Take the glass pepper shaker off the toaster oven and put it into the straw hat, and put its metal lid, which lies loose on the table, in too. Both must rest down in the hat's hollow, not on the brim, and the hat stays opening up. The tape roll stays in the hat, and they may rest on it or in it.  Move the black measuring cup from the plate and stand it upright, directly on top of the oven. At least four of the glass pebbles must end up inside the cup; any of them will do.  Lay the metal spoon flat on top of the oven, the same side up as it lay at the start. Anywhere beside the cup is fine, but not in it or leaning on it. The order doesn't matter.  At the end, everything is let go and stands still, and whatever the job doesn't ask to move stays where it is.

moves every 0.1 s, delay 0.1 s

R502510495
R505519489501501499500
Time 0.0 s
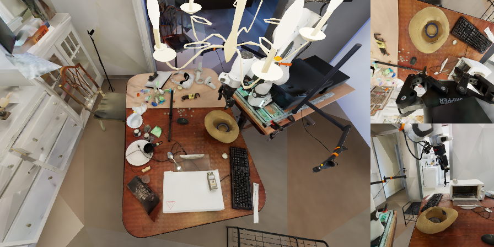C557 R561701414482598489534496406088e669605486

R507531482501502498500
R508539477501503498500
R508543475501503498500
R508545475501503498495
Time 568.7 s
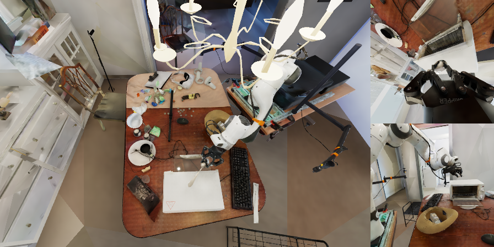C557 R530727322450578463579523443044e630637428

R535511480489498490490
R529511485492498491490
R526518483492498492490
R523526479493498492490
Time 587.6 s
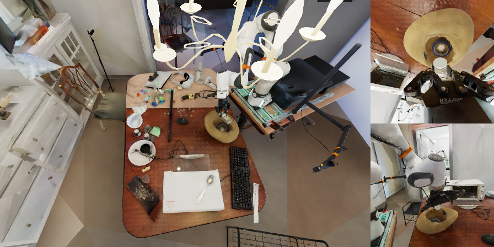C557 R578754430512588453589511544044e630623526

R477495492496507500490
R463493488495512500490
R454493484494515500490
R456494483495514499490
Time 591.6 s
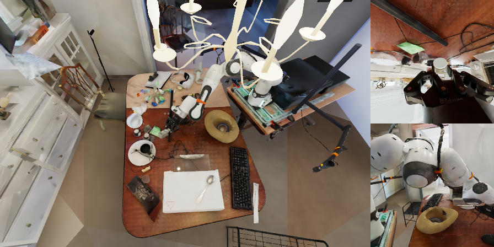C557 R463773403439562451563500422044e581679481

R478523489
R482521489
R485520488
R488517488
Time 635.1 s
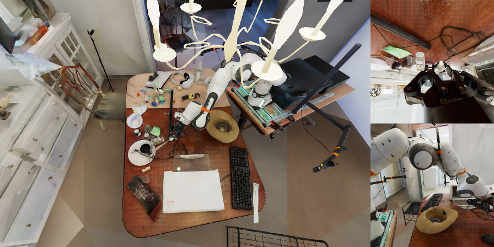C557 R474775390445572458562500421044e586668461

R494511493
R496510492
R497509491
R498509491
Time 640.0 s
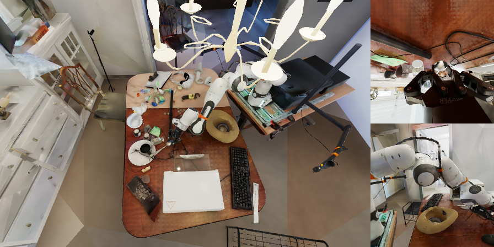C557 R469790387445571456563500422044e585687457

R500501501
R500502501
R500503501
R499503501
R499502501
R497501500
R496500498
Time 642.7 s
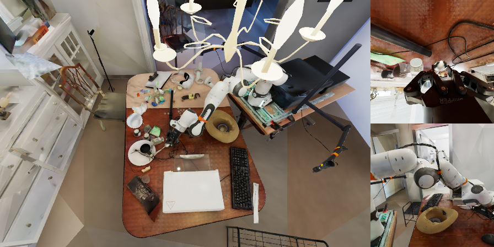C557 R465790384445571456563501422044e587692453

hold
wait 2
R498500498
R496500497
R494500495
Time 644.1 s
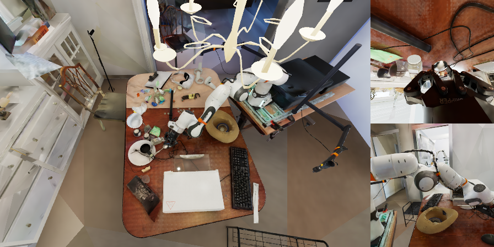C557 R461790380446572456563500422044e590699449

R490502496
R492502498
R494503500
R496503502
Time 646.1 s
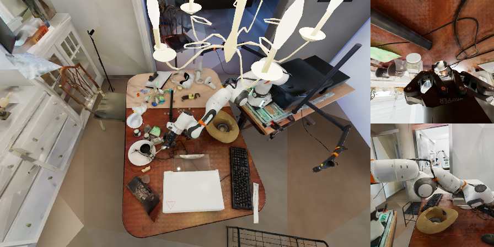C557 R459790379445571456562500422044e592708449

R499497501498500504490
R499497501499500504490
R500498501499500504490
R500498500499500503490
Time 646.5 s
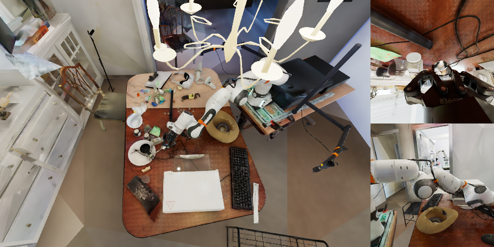C557 R458790379443569455562500422044e592709449

R501498500498499503490
R501498500498499504490
R501498501498500504490
R501498501498500504490
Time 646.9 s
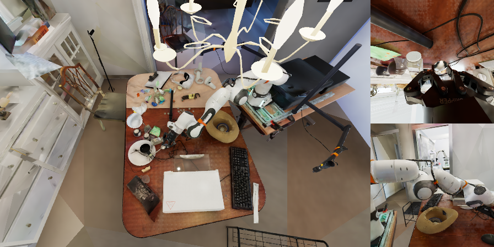C557 R458789379442566453562500422044e592709449

R502498501499500504490
R503497501499500503490
R503496501499500503490
R503496501499500503490
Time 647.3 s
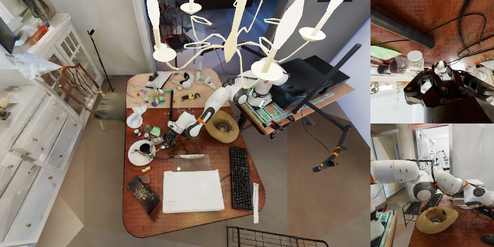C557 R457788380439563452562500422044e592709450

R503495501499499503490
R503494501499499503490
R502494502500499503490
R502494502500499503490
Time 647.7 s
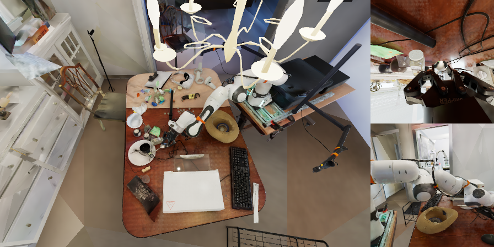C557 R457787380438560450562500422044e591708452

R502494502500498503490
R502494502501498503490
R502494503501498503490
R502494503501498504490
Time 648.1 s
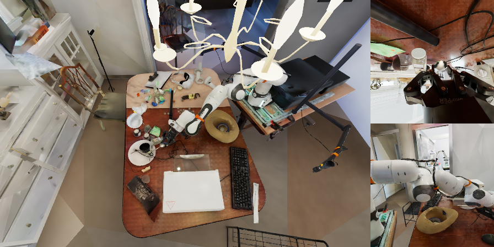C557 R456786382437559449562500422044e590707453

R502493502502498503490
R501493503502498503490
R501492503503498502490
R501490503503498502490
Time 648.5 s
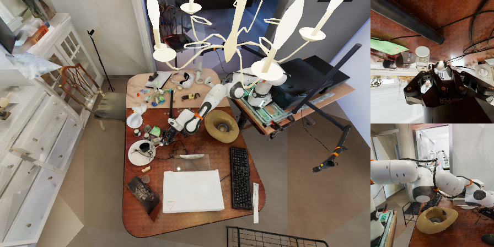C557 R454784384435557449563502422044e588706455

R502489504504498502490
R503488505504497502490
R505489506505496501490
R507490506505495500490
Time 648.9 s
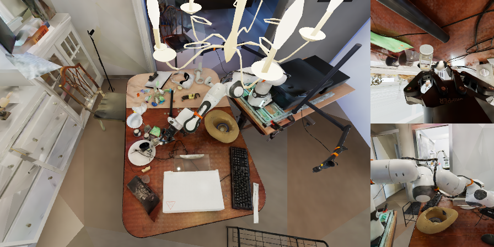C557 R453783386435557450563504423044e588704457

R509491507506494500490
R510491508507493500490
R511492508507492499490
R511492509507492499490
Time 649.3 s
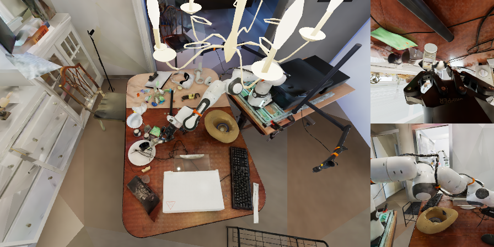C557 R453781389436558449566508425044e585700461

R512493509507492498490
R512494509508491498490
R512494510508491498490
R512493510508491498490
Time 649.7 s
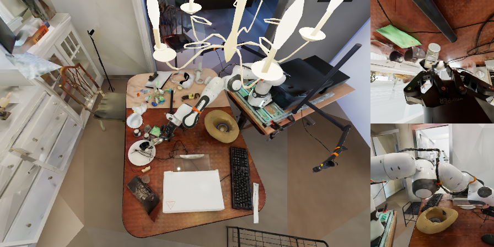C557 R453780392439560449570511429044e584696463

R511493511509491498490
R511493511509491498490
R511493512509492498490
R511493512508492498490
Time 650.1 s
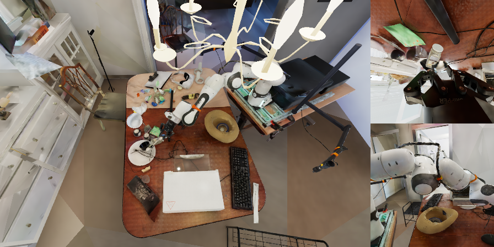C557 R453778395442564449574514434044e583691466

R511493512508492498490
R510493513508492498490
R510492513509492498490
R509492513509491498490
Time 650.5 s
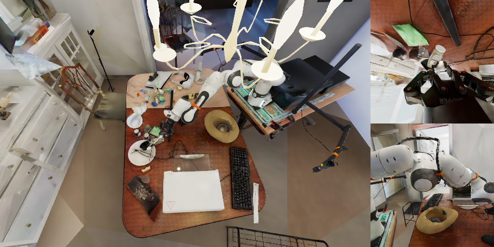C557 R453777398445567449577517439044e582688467

R510493509507493498490
R509494509506494498490
R509495509506494499490
R509495508506494499490
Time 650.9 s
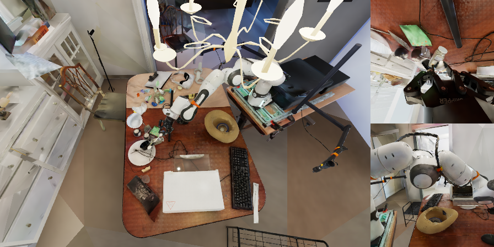C557 R452775401448570450580520444044e582685469

R509494509507493499490
R509493509507493499490
R508493508506494499490
R509494506505495499490
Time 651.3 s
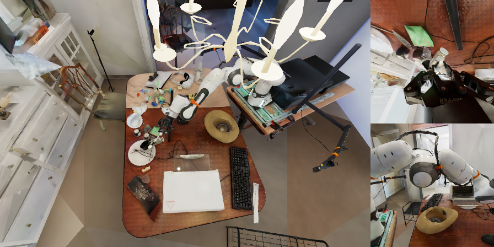C557 R452775403450571451582522447044e582684469

R510496504504496499490
R510497503503497499490
R510498502503497498490
R510497502503497499490
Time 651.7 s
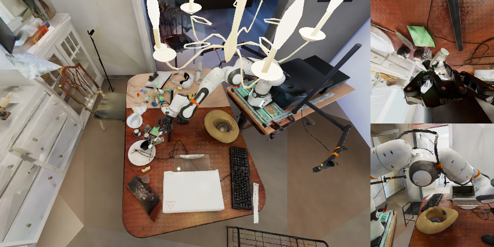C557 R452774404450572451583523449044e582682470

R509497501502498499490
R509500500
R508503499
R506505499
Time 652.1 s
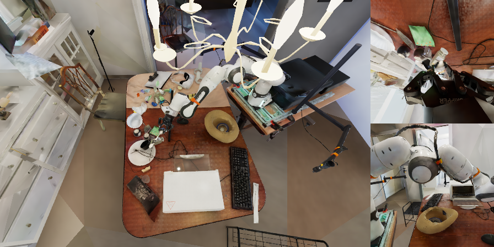C557 R453772404452573452584523451044e582679470

R503504499
hold
R497500500
R496498500
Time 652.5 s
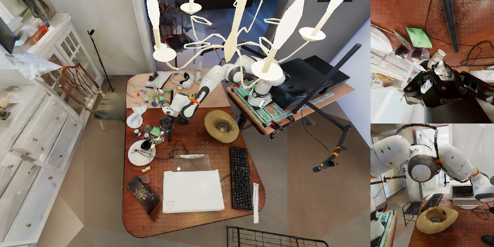C557 R455774404453574452585522452044e582678470

R496498499
R497498499
R497498499
R497499498
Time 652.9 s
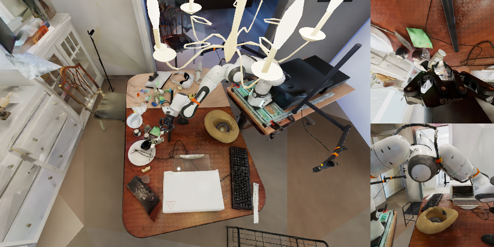C557 R455774405453574452584522451044e582678470

R498499498
R498500498
R498500498
R499500498
R499500498
R499501498
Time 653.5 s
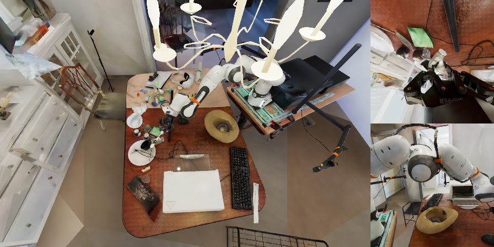C557 R455773405452574452584523451044e582678470

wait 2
R499502500
R499502500
R498501503502498500490
R497499506503496500490
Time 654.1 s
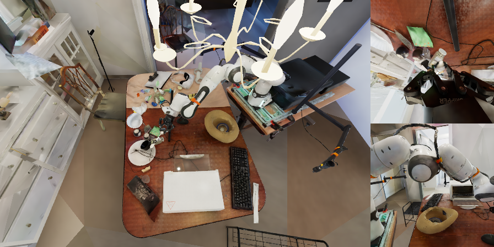C557 R454773404452573452584523451044e582678470

R496498509504495500490
R495497511506494500490
R496497512506493499490
R496497513507493499490
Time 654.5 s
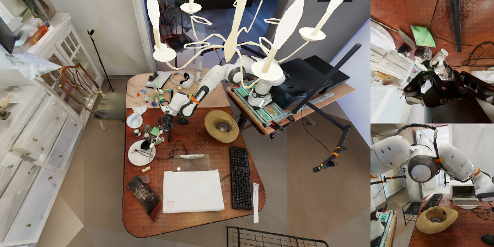C557 R453772406453574452585525454044e582679470

R497497512507493499490
R497497513508493499490
R498497512508493500490
R497497512508492500490
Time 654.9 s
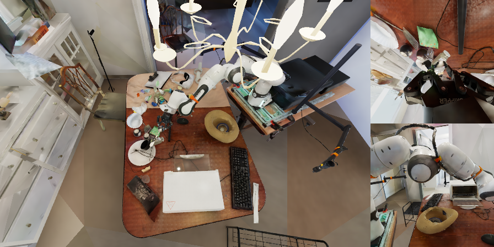C557 R451771409455576453588528460044e582679471

R498497512508492499490
R497497512508493499490
R496497512507493499490
R496498512507493500490
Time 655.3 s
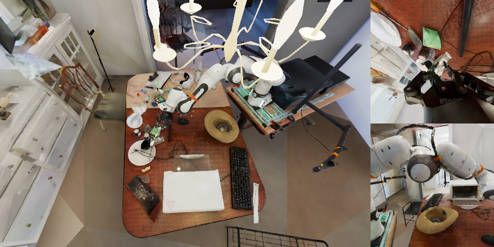C557 R450769411457578454590530468044e582679471

R498500509506495500490
R498502509506495499490
R498503510507495499490
R498503509506495499490
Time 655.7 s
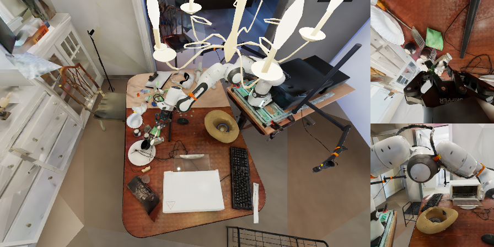C557 R448767413458579455591532473044e582680471

R497502510506495500490
R496502511506495500490
R497502510506496499490
R498503508505497499490
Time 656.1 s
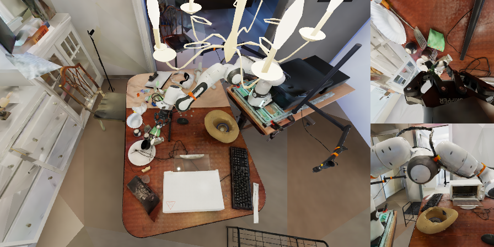C557 R447767414460580456591534478044e582681471

R500504506504498499490
R501505505503499499490
R502505505503499498490
R501504506503499498490
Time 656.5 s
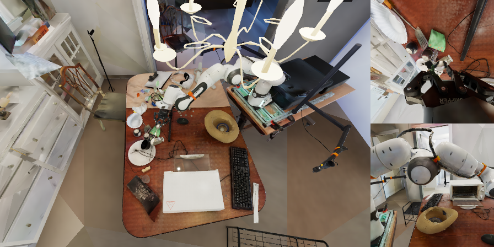C557 R447766415460580456592534480044e581682471

R501503505503500499490
R500502504
R501501501
hold
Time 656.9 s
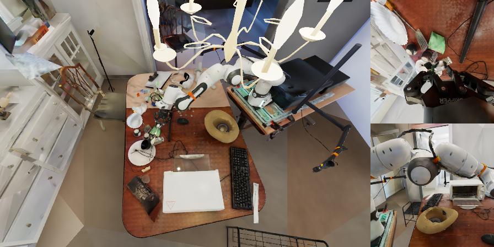C557 R447767416461582458592534482044e581682471

hold
hold
hold
hold
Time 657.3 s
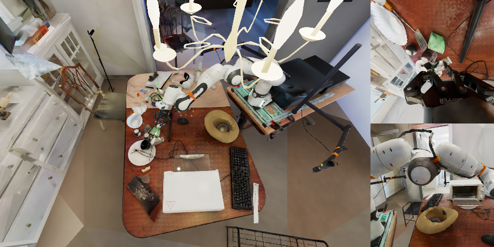C557 R447768416461582458592534481044e582682471

hold
R501499500
R502499500501500499490
R503500499
R504500499
R505501498
R505501499499500500490
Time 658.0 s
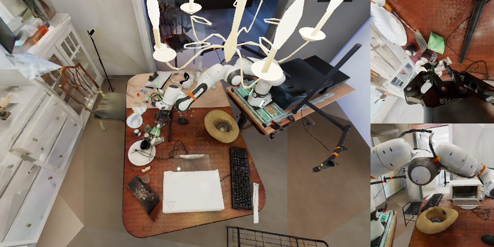C557 R447768416461582459592534481044e582682471

R506502499
R506503500498500501490
R507503499
R507502499497499500490
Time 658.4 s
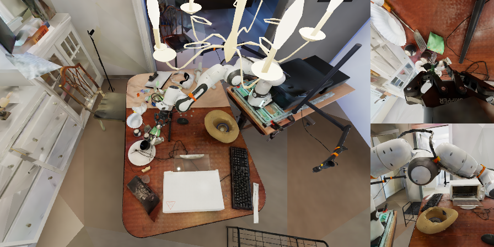C557 R448769416461582459592534480044e582682471

R508501499496499500490
R507500499496499501490
R507500499496498501490
R508500498496498501490
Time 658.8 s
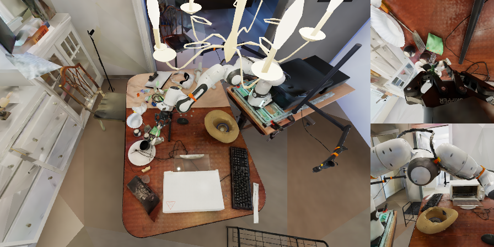C557 R448771416460582458592534479044e581682472

R508499498496498501490
R507499498496498501490
R507499499496498501490
R507499499495498501490
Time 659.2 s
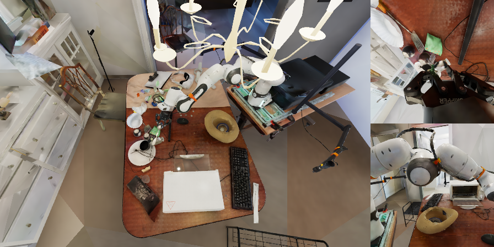C557 R449772416460581457592534479044e581682473

R507499499495498502490
R507500499495498502490
R507500499495498501490
R507500499496498501490
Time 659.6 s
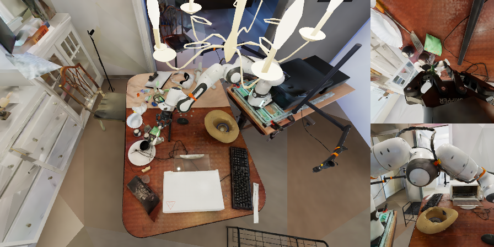C557 R450773416459579455591534478044e581682474

R506500498496498501490
R506500498496499502490
R506501498495499502490
R506501499495499502490
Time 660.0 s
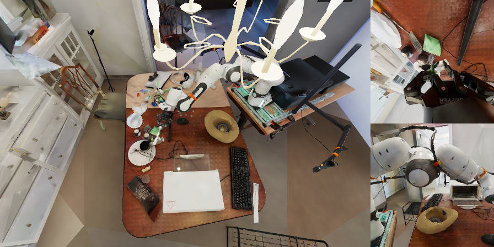C557 R451774416459579453591534478044e581682476

R506502499495498502490
R505502500495498502490
R505502499495499502490
R504502499495499502490
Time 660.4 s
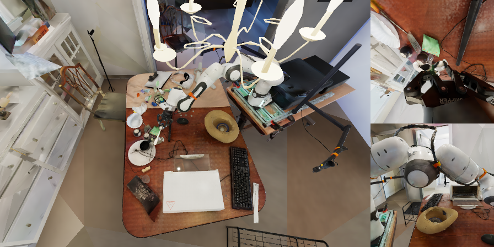C557 R452775417459577451591534477044e581681477

R503502498496499502490
R502501497497499502490
R502500497497499502490
R501499497497499502490
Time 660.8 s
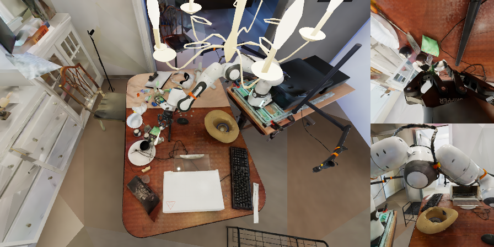C557 R452776417459577450591534477044e581682478

R501499497497499502490
hold
hold
hold
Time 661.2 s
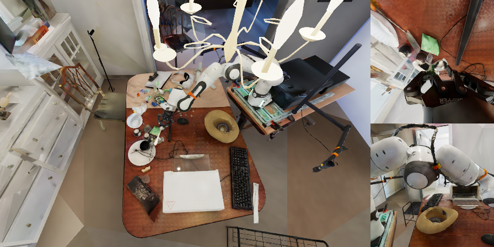C557 R452776416459575448591534477044e581682479

hold
hold
hold
hold
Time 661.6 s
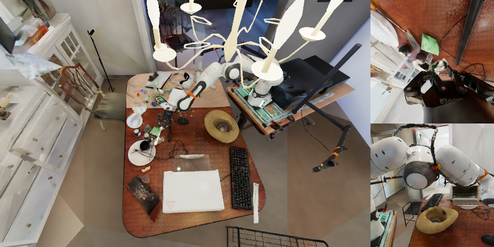C557 R453776416458575448591535477044e581682480

R506499502
R511499504
R518492505
R522485507
R523475507502500500490
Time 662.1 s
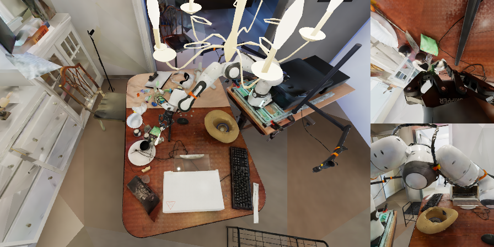C557 R454776417457574448590536476044e581680481

R522469506504500500490
R520469505507500502490
R517471504510500504490
R514475505512501506490
